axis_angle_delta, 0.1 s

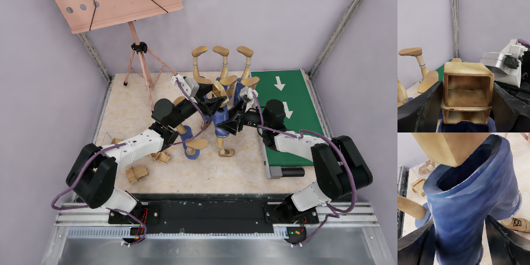R 316 -43 200, 27 96 1, 92 -25 -29, 59. L 343 -26 333, 49 -81 32, -86 -52 0, 57. Camera -117 19 860, 50 3 -87, 0 -100 -4

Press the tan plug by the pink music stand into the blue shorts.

right position: 0.0 0.0 0.0; gripper: 1.8
left position: -0.2 0.2 0.0; rotation: -0.58 0.81 -0.05 1.8; gripper: 1.6
